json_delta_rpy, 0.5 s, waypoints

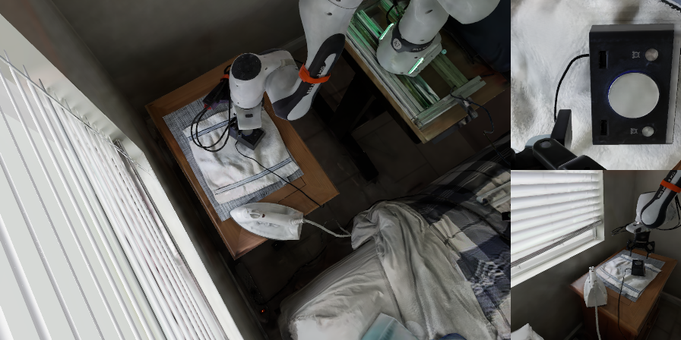R 557 -72 115, 2 0 -100, -94 -35 -2, 87. Camera 766 300 1144, -14 -22 -97, -84 54 0

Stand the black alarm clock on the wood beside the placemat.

{"arm": {"position": {"x": 2.7, "y": -1.9, "z": -2.4}, "rotation": {"roll": 0.2, "pitch": 1.2, "yaw": 2.5}}}
